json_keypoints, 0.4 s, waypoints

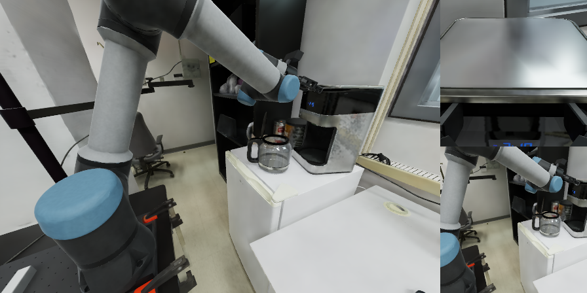R 763 118 360, 83 -35 -44, -39 -92 0, 85. Camera 162 -291 416, 35 84 -42, 91 -41 -7
{"arm": {"points": [664.4, 160.7, 412.6, 784.0, 166.6, 359.5, 742.9, 70.1, 359.9]}}

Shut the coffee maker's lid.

{"arm": {"points": [659.4, 163.1, 410.4, 779.2, 169.1, 357.9, 738.3, 72.8, 357.8]}}
